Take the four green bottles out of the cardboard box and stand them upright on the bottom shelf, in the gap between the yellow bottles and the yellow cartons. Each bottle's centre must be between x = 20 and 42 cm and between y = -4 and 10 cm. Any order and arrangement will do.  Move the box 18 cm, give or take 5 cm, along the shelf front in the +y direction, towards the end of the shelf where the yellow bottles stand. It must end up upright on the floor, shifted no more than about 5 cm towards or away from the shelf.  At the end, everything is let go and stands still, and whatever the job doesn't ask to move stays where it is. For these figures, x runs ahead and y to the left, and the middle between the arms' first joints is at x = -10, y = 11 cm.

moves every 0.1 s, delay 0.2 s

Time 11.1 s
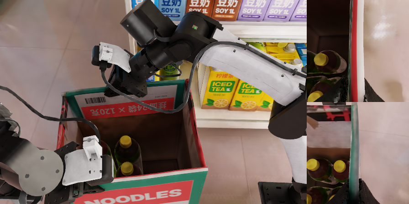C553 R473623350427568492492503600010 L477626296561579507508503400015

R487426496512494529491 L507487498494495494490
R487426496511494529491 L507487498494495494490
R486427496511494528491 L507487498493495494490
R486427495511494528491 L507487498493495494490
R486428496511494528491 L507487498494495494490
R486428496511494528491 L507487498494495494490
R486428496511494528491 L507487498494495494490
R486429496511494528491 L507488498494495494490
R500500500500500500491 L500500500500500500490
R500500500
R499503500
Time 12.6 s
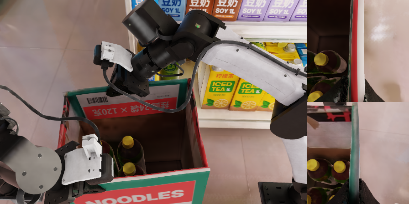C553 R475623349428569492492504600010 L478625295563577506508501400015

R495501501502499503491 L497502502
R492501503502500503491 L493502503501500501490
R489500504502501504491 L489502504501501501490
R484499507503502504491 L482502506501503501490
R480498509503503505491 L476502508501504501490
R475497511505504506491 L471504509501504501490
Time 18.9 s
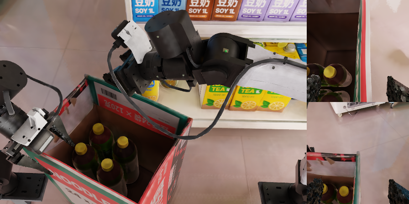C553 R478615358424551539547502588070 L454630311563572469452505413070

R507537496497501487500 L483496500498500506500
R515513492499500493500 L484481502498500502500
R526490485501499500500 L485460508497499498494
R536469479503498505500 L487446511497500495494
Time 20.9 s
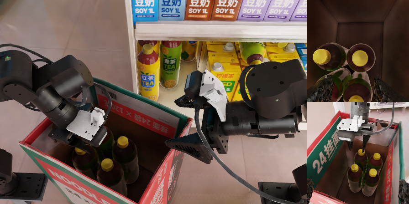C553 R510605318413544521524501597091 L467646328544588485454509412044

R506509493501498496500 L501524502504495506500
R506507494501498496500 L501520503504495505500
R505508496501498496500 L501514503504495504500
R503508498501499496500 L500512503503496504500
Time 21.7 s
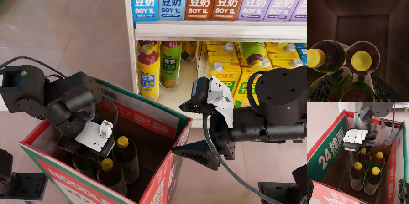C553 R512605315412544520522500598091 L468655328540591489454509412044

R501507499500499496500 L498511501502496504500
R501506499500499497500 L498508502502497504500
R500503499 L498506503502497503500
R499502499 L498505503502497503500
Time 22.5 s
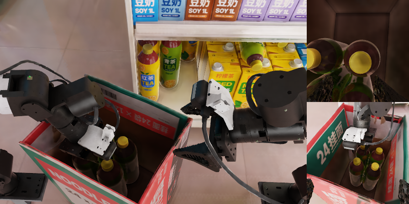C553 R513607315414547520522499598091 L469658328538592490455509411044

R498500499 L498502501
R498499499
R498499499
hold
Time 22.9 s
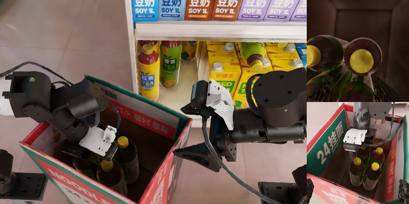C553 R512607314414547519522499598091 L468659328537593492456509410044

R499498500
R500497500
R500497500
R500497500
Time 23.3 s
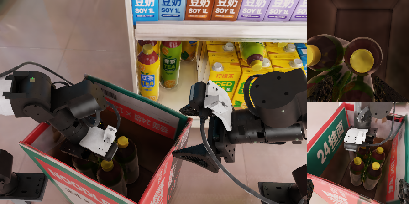C553 R512608314414548519521499598091 L468659328536593492457509410044

R500497500
R500497500 L501498500
R500497500 L501498500
R500498501 L502498500
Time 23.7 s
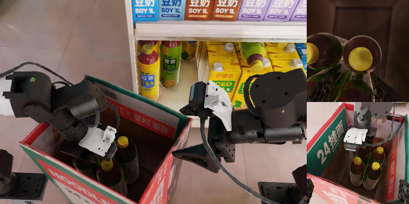C553 R512608314414548519521499598091 L467659328535593491456508410044

L502498500
L502498500
L502498500
L501498500
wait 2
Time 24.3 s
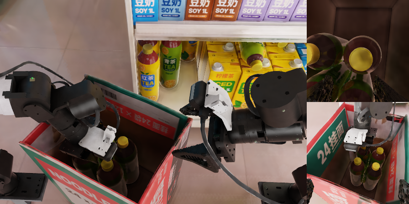C553 R512608314414548519521499598091 L468659328536593492456509410044

hold
L504504497500501501500
L507508494499503503500
L509514493499503505500
L510516492499503506500
L508517494499503506500
L508516496499502506500
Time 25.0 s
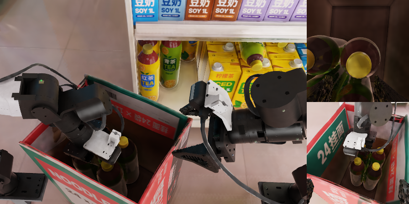C553 R512608314414548519521499598091 L469662327531595490454506411044

L506515498499501505500
L506513497499501505500
L504508497
L504504498
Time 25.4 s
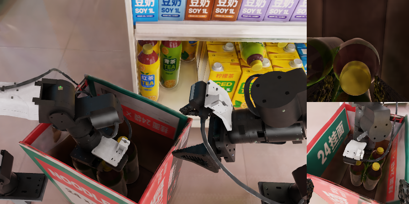C553 R512608314414548519521499598091 L471668325522597488452500412044

L502501499
L502500499
L502501499500500499474
L501501499500500500474
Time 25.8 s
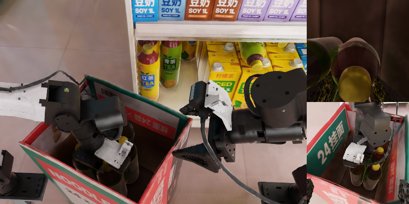C553 R512608314414548519521499598091 L471668325521597488452500412044

L501501499500500500487
L501501499500500500489
L501501500500500500489
L501501500500500500489
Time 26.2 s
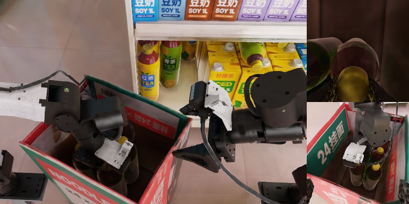C553 R512607314414547519521499598091 L472668325521597488452499413030

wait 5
L500494500
L500487500
L500475500
L499462499
L499448499500499496490
L499438498499498493490
L500447498499498493490
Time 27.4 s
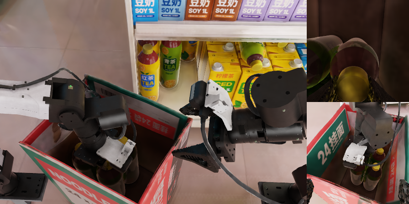C553 R512607314414547519521499598091 L472664325517598488452498412030

L498446497498497491490
L495444496497496490490
L494449495497497491490
L495442495496495488490
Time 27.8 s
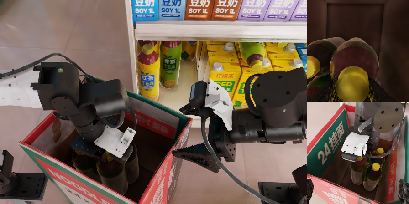C553 R512607314414547519521499598091 L473653325520597489454499411030

L496437494495494485490
L497442494495495485490
L497438492494494482490
L495434491494493480490
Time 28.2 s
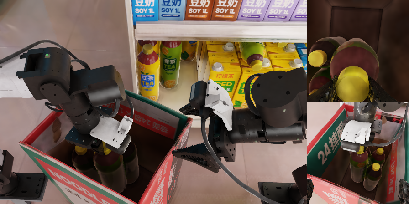C553 R512607314414547519521499598091 L473643325524596489458500409030

L494438491494494480490
L495431491494493478490
L496428491494493476490
L497435492494494478490
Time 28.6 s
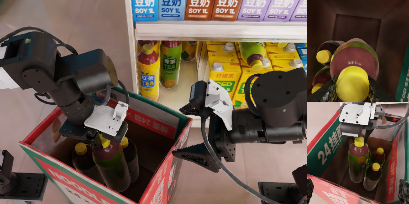C553 R512607314414547519521499598091 L473635325530595488463500407030

R491504500 L497436492494494476490
R483508501500500501500 L497436491494494476490
R470515503500499502500 L497439492495495477490
R459524505500499502500 L498441492496496477490
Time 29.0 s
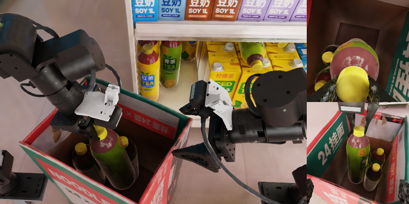C553 R511606314413546519521500598091 L473624324538591488471499404030

R459525504 L500447493497497477490
R462520501500497502500 L499453493497499479490
R467512501500497504500 L499457494498500480490
R471510502500498504500 L500457494498501480490
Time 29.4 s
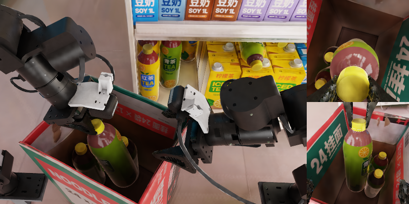C553 R501614316413545518521501598091 L472619324542590488477498403030

R474511501 L501457494499501479490
R477512501 L502457494499501479490
R483511501 L502457494499502479490
R485511502501499500500 L503459494499502480490
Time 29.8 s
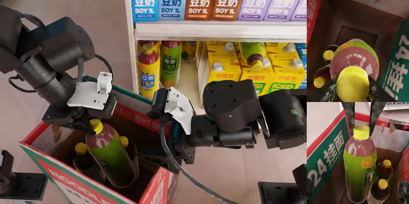C553 R494615317411542517520502598091 L471619324542590488478498403030

R487510502 L504467496499502483490
R486512502 L508480497500501488490
R485515502 L512492500500501493490
R485516502 L514498503501500496490
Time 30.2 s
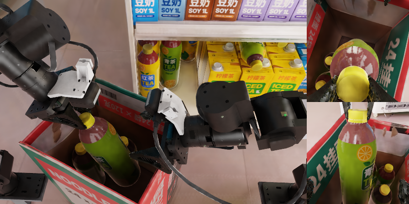C553 R492615317410540517519502598091 L469609322554583485475499403030

R488514502500499498500 L512499504501499497490
R491511501 L510501502
R493509501 L508502502
R494510501 L505504502
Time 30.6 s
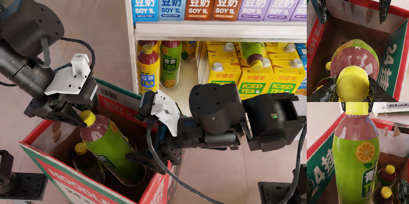C553 R490617317410540516519503598091 L471608322557581485475500403030

R494511501 L503505502
R494511501 L502506501
R495511501 L500505501
R497507501 L500504501
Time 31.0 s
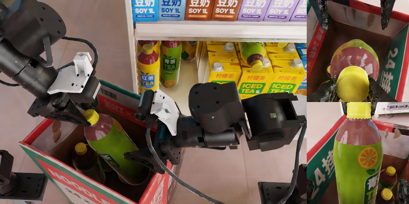C553 R489617317410540516518503598091 L472608322558580485475500403030

R499503500 L499503502
L499501501
hold
hold
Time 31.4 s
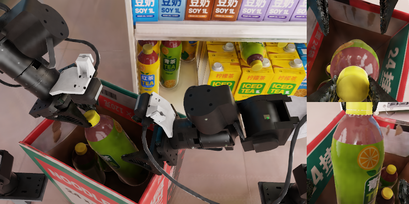C553 R488619318410541516518502598091 L472608322557581486476500403030

R491506502500501497500
R483511503500501494500
R473515505499502492500
R470511506499502491500
R475508506499502490500
R480509505498502490500
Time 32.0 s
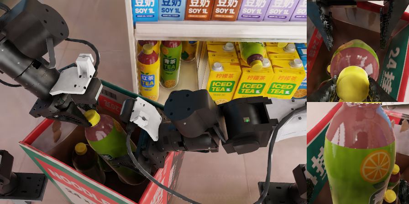C553 R480625319413547517519501598091 L472608322557581486476500403030

R492507503498501492500
R501505502498501494500
R505501501498501496500
R505498500499501497500
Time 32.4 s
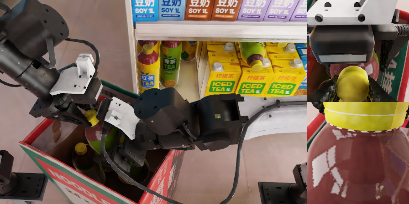C553 R474628320417552517520500598091 L472608322557581486476500403030

R504497500499501497500
R504496500499501498488
R503497500499501498488
R502500500499501498493
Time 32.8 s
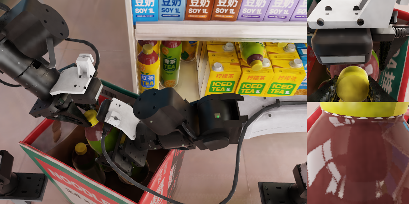C553 R474627320417553517520500598086 L472608322557581486476500403030

R502501500
hold
hold
R499501500499501500460
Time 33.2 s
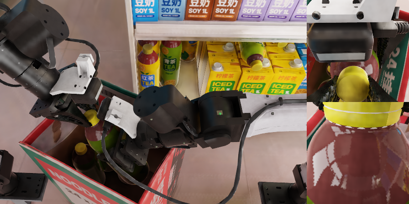C553 R475627320418555517520500598080 L472608322557581486476500403030

R499500500500500501460
R499500499500500501460
R499500499500500501460
R499500499500500501460
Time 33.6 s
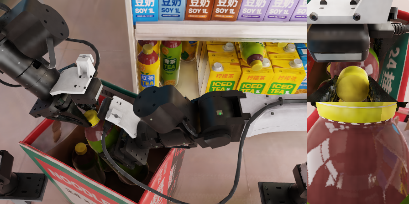C553 R475627321418555518521500598069 L472608322557581486476500403030

R498489499500500504490 L499498500
R496479500500500508490 L498497501
R496470500500500510490 L497493501500501500522
R495462500500500513490 L496489501500501500522
R496450502500501516490 L482490503500499497515
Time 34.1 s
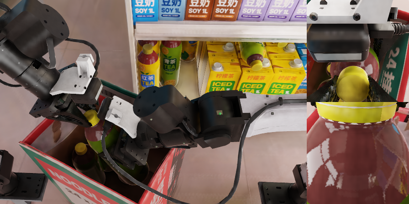C553 R475628321418555518521500598069 L472608322558580486476500403033

R495429505500501522490 L465509507498497503500
R492422505501501525490 L464523506498497509500
R492421504501501525490 L472524502498499511500
R491421504501501526490 L484529498498501514500
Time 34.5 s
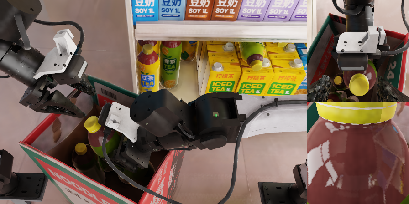C553 R476632320423561517521500598069 L469596325572568488480505402050

R491421504501501526490 L489535500498501516500
R491421504501501526490 L489536500498501517500
R491421504501501526490 L489536500498501517500
R492424504501501525490 L488531500498500515500
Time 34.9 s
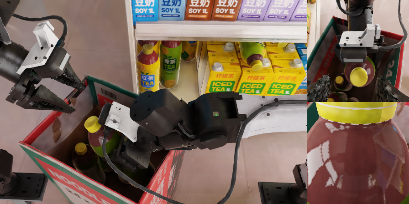C553 R476632320422561517521500598069 L468595324574566488479505402050

R496419508501503524490 L474521503497498509500
R499418511501504523490 L460511506497496502500
R498431510502503519490 L460502503498497499500
R503440511501505515490 L463494496499499496500
